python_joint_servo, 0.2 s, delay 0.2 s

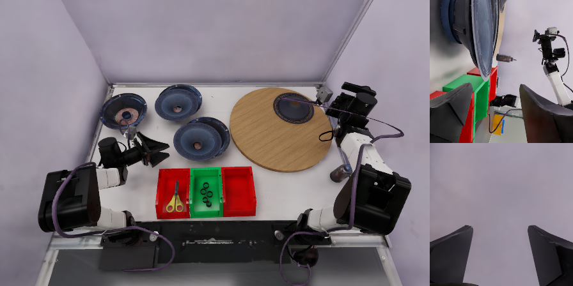R joints -22 84 56 15 1 -88, 425 -514 272, 90 -38 -23, 20 -12 97, 70. L joints 11 85 20 41 63 -67, 286 193 138, 58 -80 -19, 9 -16 98, 58. Camera -112 10 856, 51 -1 -86, -1 -100 0
right.servo_j([-0.376, 1.463, 0.972, 0.257, 0.025, -1.533])
right.gripper.move(0.070)
left.servo_j([0.196, 1.488, 0.342, 0.723, 1.102, -1.175])
left.gripper.move(0.058)

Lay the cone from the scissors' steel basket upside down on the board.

left.servo_j([0.197, 1.587, 0.304, 0.887, 1.102, -1.232])
